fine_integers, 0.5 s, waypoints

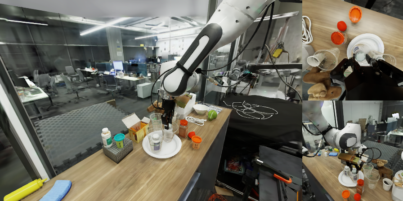R 608 -48 110, -1 1 -100, -23 97 1, 40. Camera 286 427 488, 64 -68 -37, -74 -67 -4
60757,-4790,11035,3684,-31162,-185,4003

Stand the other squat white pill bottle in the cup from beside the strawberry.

61773,-4860,9170,4023,-31161,-118,0
